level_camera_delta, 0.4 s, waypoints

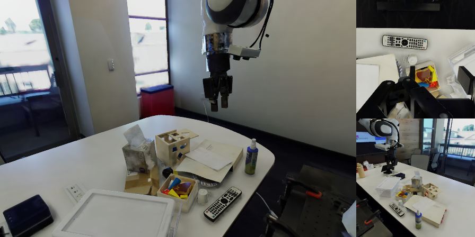R 128 201 595, 6 98 -16, -65 -9 -75, 61. Camera 629, -1 37 93, 100 3 0

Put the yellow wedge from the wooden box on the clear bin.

R461562502504505501501
